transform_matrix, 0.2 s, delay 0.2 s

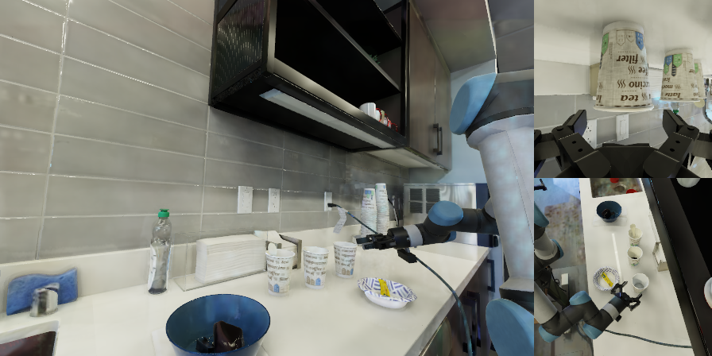R 575 -178 122, 68 69 -25, -71 70 0, 85. Camera 104 584 288, 82 -56 8, -57 -82 5
matrix: -0.173 -0.710 0.683 0.575 -0.174 0.705 0.688 -0.178 -0.969 0.001 -0.246 0.122; gripper: 0.085

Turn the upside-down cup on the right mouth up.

matrix: -0.174 -0.709 0.684 0.575 -0.175 0.705 0.687 -0.179 -0.969 -0.001 -0.247 0.123
